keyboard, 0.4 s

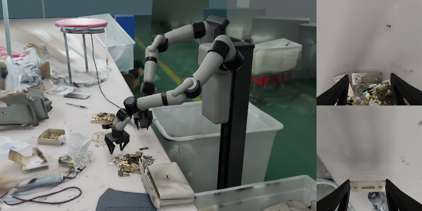R -84 785 1795, -4 98 22, -99 -1 -11, 46. L -202 798 1554, -12 98 16, 78 -1 63, 55. Camera 828, 0 34 94, 100 0 0

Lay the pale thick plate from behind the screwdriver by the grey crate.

R> d24 f16 s13 q10 x4 L> r1 s1 x1
